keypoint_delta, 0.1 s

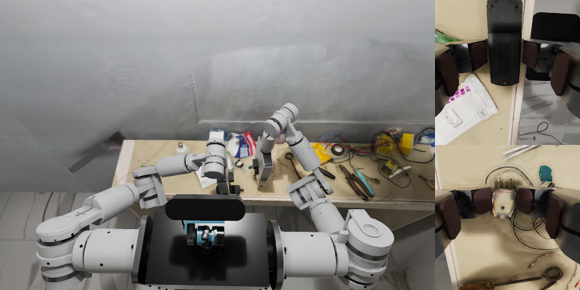R 186 1236 547, 0 100 1, -3 -1 100, 26. L 26 1224 473, 10 99 1, -1 1 -100, 47. Camera 1245, -2 86 51, 100 2 0

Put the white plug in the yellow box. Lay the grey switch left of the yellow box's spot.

R500500500500500505500500496 L500500500500500504500500495
